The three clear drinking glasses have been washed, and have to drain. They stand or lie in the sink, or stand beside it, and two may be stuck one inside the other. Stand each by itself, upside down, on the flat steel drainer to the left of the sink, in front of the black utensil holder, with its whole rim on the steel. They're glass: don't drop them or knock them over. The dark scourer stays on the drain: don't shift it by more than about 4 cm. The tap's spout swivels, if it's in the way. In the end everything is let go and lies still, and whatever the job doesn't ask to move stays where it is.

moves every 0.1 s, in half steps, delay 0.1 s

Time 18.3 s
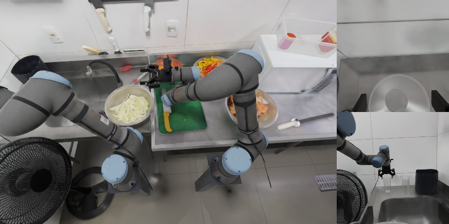C560 R455668399400500494494500600087 L249715367453588498494500600088

hold
hold
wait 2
R500500500 L500498500500500500460
R502500500 L500498500500500500460
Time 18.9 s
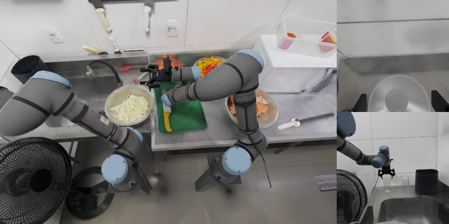C560 R455668399400500494494500600087 L249716367453588498494499600088

R500500500 L500498500500500500460
L500500500
L500500500500500500460
L500500500500500500460
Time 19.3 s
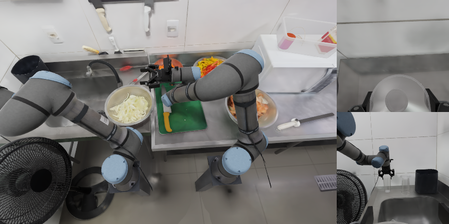C560 R456668399400500494494500600087 L249715367453588498494499600072

L500472500500500500460
L500444498500500500460
L529406506
L555372513
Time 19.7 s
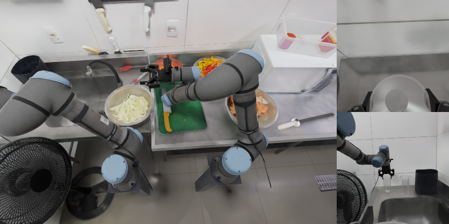C560 R456668399400500494494500600087 L249714367454589498494500600072

L601366526500504502490
L641370535500506502490
L672382542500508502490
L690392546500510500490
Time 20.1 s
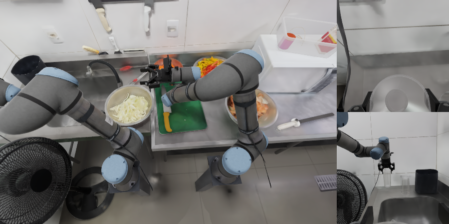C560 R456668399400500494494500600087 L259698369453588498495500600072

L701400550500512500490
L705406550500514500490
L709410549500514500490
L711414549500516500490
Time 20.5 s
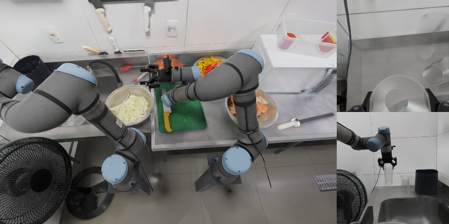C560 R455668399400500494494500600087 L282686375453588500500500600072

L713418549500516502490
L714420547500516502490
R472500498 L716424547500516502490
R444500496 L716426547500516500490
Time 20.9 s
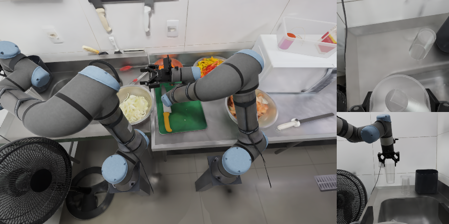C560 R455668399400500494494500600087 L307676381453588503507500600072

R392500493 L716428545500514500490
R350502492 L718430544500514500490
R314502489 L718434542500514500490
R290502488 L720438542500512500490
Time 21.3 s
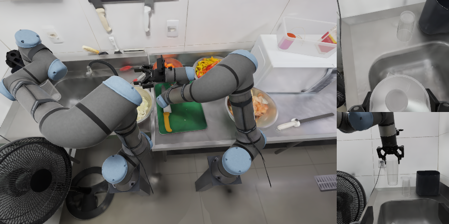C560 R445668398400500494494500600087 L333667387453588506513500599072

R278504486 L717444538500512500490
R270504485 L713450535500510500490
R272504485 L694462528500508500490
R274504485 L677474520
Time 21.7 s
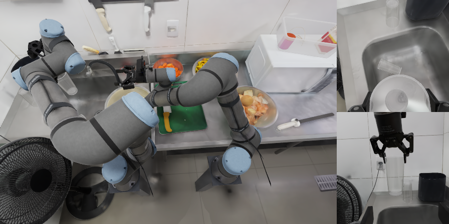C560 R419668397400500494494500600087 L359660393454588509518500598072

R294504486 L645484514
R314504487 L620492508
R348504489 L582496505
R376504491 L552498503
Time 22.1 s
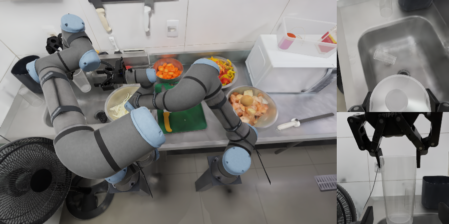C560 R394667395400500494494500600087 L377657395454588509520500598072

R416504495 L528500500
R448506497 L514500500
R472506498 L506500499
R486506500
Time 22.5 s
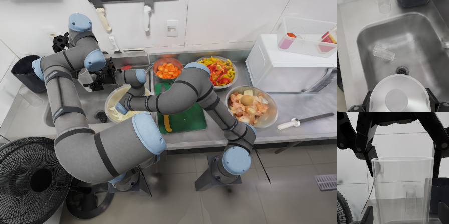C560 R382667394400500494494500600087 L383657395454588509520500598072

R494506501
R496504501 L494500499
R498504502 L494500499
L494500499
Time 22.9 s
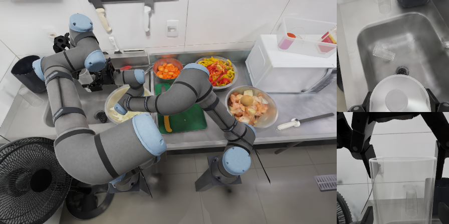C560 R381668394400500494494500600087 L383657395454588509520500598072

hold
hold
hold
hold
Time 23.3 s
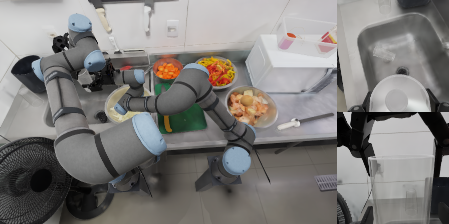C560 R381668394400500494494500600087 L382657395454588509520500598072

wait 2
R500500498500500500460
R500500498500500500460
R500500498500500500460
hold
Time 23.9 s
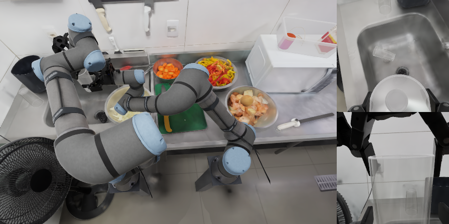C560 R381668394400500494494500600082 L382657395454588510520500598072

R500498498500500500460
R501498504500502500460
R501498504500502500460
R501498504500502500460
